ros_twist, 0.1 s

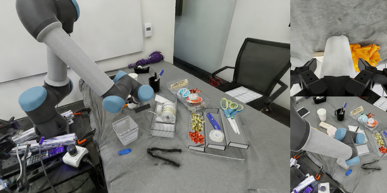R 475 -8 73, 1 78 -63, -100 1 0, 85. Camera 245 -734 616, 33 75 -57, 89 -44 -7

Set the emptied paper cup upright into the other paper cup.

twist: {linear: {x: -0.001, y: 0.009, z: -0.002}, angular: {x: -0.03, y: -0.03, z: 0.04}}
gripper: {position: 0.079}
